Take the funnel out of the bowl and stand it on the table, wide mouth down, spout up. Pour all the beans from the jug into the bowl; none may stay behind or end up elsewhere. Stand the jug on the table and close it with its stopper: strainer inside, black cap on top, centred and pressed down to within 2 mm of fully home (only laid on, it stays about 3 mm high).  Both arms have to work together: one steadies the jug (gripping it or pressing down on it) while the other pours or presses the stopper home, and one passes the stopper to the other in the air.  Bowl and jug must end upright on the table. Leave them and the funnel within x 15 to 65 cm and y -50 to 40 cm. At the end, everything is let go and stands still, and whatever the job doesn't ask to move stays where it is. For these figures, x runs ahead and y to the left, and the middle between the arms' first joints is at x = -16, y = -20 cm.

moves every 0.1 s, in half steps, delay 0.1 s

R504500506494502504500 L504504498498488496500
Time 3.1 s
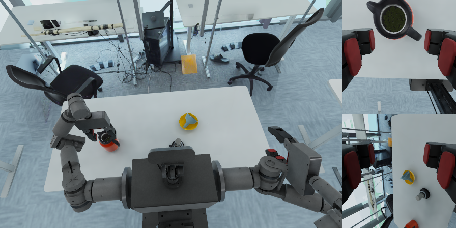C560 R621725344496563577505577437106e663710252 L384790381500600501600500506106e349727347

R511500513488504503500 L508504501500476494500
R517504523478508507500 L516510499497452490500e465486476
R520506531471510508500 L522514497493434484500e456484467
R517512541468512506500 L524510498489424481500
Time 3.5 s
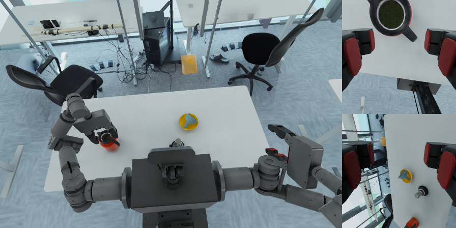C560 R622726347494572569499569428106e662702252 L387792380506600499595495530106e346728345

R513518547468512504500 L530508498487420481500
R505528552470512502500 L526504500487430483500
R499534554470512502500 L522502501489442487500e479498479
R488544559472512498500 L516498503491458491500e483492485
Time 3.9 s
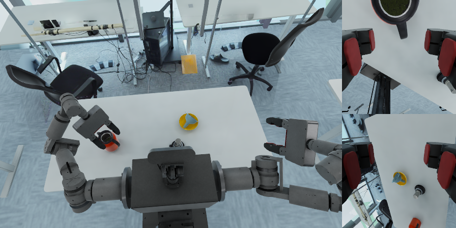C560 R623730357496585552490551415106e657679257 L392794379519598497566490575106e342729341

R480552565476510496500 L512496503492470494500
R466562570480506495500 L508496504496482496500
R457568573482502493500 L504496504498488496500
R445576575485498491500 L502496504500494498500
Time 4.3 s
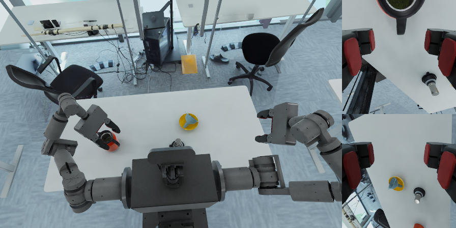C560 R617740371499593538485537408106e647657271 L395794379524597495550492586106e340728339

R439582574489496491500 L500496504
R431582572491492489500 L500498504
R429580570493490490500e403444614 L500498504
R424580565495486490500 L500496504
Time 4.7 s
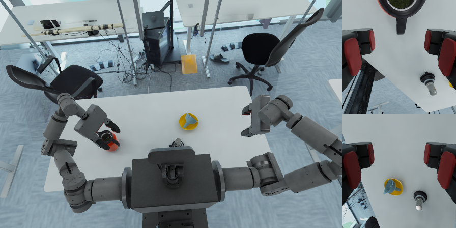C560 R603756386504595530489530405106e632641294 L395794379525597495548492587106e340728339

R422580563495484488500
R418580559495482488500
R416578557497478488500
R414576555497474488500
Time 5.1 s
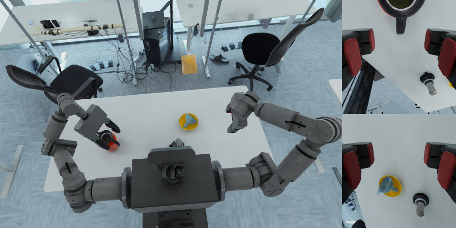C560 R586772400507596528501528404106e611637317 L395794379525597496548492587106e340728339

R410574554495472486500
R407574550493470486500
R405572546493468488500
R401570544493464488500
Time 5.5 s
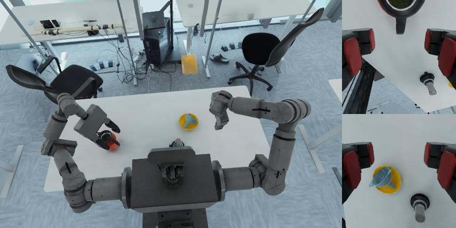C560 R566787412509596526521524405106e593644337 L395794379525597496548492587106e340728339

R399568542491460487500
R398562536489456489500
R400558532489454489500
R414546525489460491500
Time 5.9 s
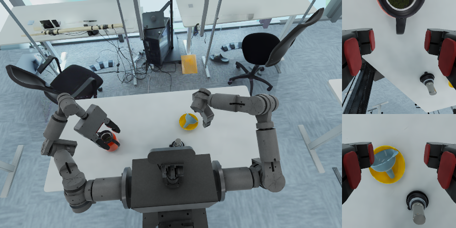C560 R545799421509597523548516414106e579658353 L395794379525597496548492587106e340728339

R429536516490466495500
R451524509492474497500
R465516508494480498500
R478510505496484496500
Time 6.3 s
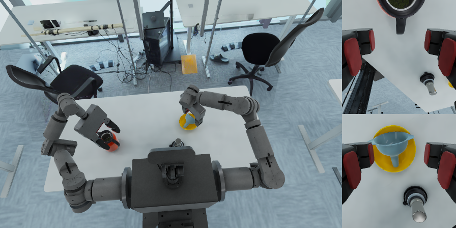C560 R532805425507598518565509425106e571671361 L395794379525597496548492587106e340728339

R482508503498488498500
R490506501498492498500e499516510
Re503510508
hold
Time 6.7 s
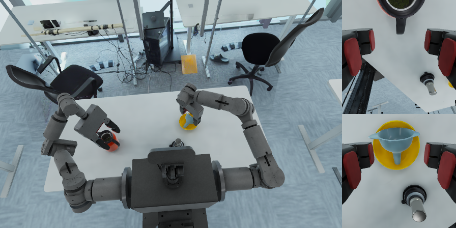C560 R528806425507598516570507429106e569675363 L395794379525597496548492587106e340728339

hold
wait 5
R498508504502498498500 L502514500500500504500
R496518508504496498500 L506526500500500506500
R497540510 L512550501501500514500
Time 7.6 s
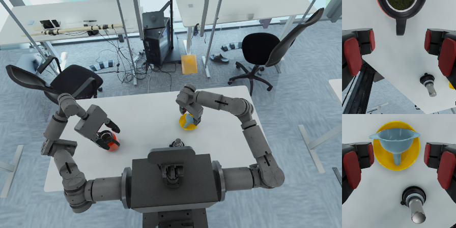C560 R528807426508598517571507430106e569677364 L395796380523597496548492588106e340729339

R501556514502496498500 L518570499501502518500
R505564514 L518568499501502518500
R505564516 L516560501501500516500
R507550514e507542520 L512544501501500512500
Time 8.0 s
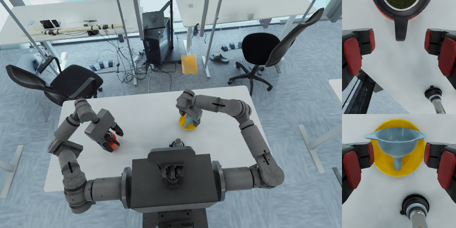C560 R529819428508598519573507432106e567683366 L398808379511599496549498587106e345734342

R507536510e509534517 L508532501501500510500
R507522510 L506520500502500506500
R509512511 L504512500
R507504508 L502508500500500502460
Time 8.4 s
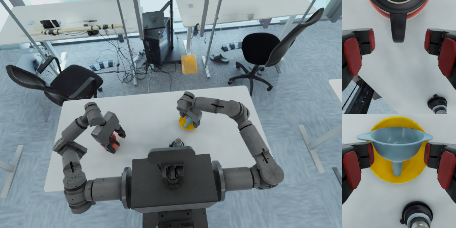C560 R530825430508598519573507432106e568689368 L399814380505600497549500587106e349737345

R504500506 L500506500500500500460
R502502504500500500460 L500508500500500500460e492492497
R502504502500500500460 L500510500500500500460e492492497
R500504500500500500460 L500510500500500500482
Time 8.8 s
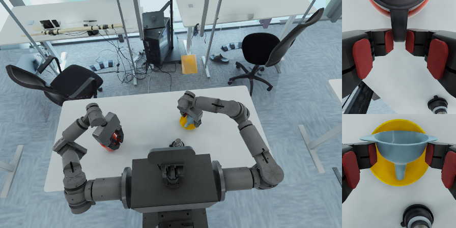C560 R531826432508598519573507432088e568690369 L400816379505600497549500587020e349738344

R498502500500500500460e510510507 L500508500500500500490
R500500500500500500460e510508507 L500506500
R502498502500500500460
R500500500500500500460
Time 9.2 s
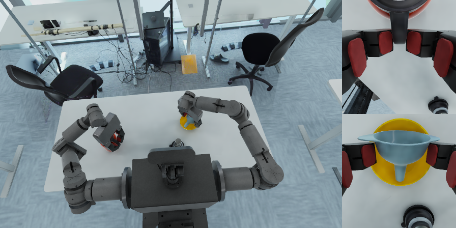C560 R531826432508598519573507432079e570691370 L400817379505600497549500587005e349738344

hold
hold
hold
hold
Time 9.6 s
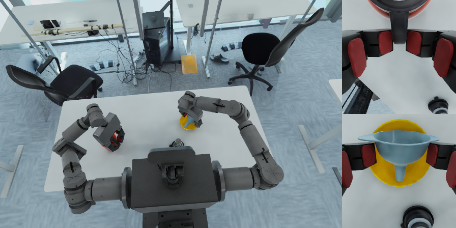C560 R531826432508598519573507432079e570691370 L400818379505600497549500587005e349738344

hold
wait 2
R500490498 L506500506500494502497
R500480500 L509498513502488504497
R498462504502502500490 L525498514502482506497
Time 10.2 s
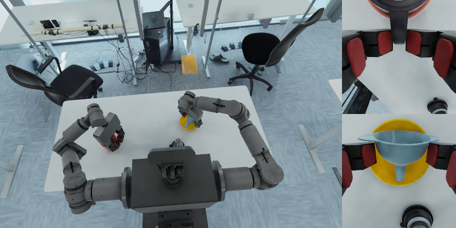C560 R531825432508598519573507432079e570689369 L400818380504600498546500589003e350738345

R494448504504502500490 L541500511502480506497
R477432519510500507490 L554500499502488502497
R460424530513498513490 L559500488502494500497
R428452554516500525490 L551500483
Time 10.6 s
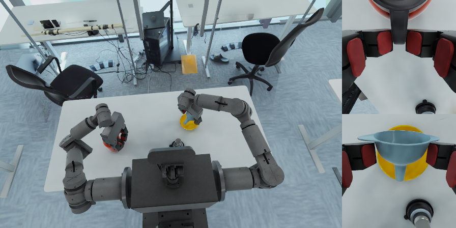C560 R528814434506597523573512432079e572683368 L409818381501600499536501593003e357738350

R406482566518504535490 L543498487
R396508564513512547490 L531500490
R396520560509520555490 L525500492e530522504
R401522550502528558490 L514500495e524522502
